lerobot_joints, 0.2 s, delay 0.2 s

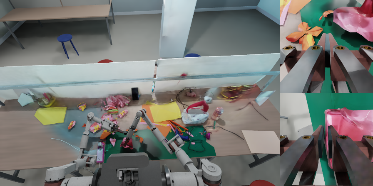R joints 146 -101 -124 -62 62 113 -18, 353 81 103, -40 41 -82, 84 -20 -50, 6. L joints -113 -91 98 -85 -64 105 79, 482 122 70, -24 -82 -52, -96 28 -1, 0. Camera -116 -50 1306, 65 -1 -76, -4 -100 -2
{"right_j1.pos": 146.1, "right_j2.pos": -100.9, "right_j3.pos": -123.7, "right_j4.pos": -62.1, "right_j5.pos": 61.7, "right_j6.pos": 112.8, "right_j7.pos": -17.6, "right_grip.pos": 8, "left_j1.pos": -113.0, "left_j2.pos": -91.0, "left_j3.pos": 98.3, "left_j4.pos": -85.3, "left_j5.pos": -63.7, "left_j6.pos": 105.4, "left_j7.pos": 78.8, "left_grip.pos": 0}

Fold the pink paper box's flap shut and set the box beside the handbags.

{"right_j1.pos": 146.1, "right_j2.pos": -100.9, "right_j3.pos": -123.7, "right_j4.pos": -62.1, "right_j5.pos": 61.7, "right_j6.pos": 112.8, "right_j7.pos": -17.6, "right_grip.pos": 5, "left_j1.pos": -109.4, "left_j2.pos": -94.2, "left_j3.pos": 100.6, "left_j4.pos": -87.3, "left_j5.pos": -60.5, "left_j6.pos": 102.0, "left_j7.pos": 78.7, "left_grip.pos": 0}
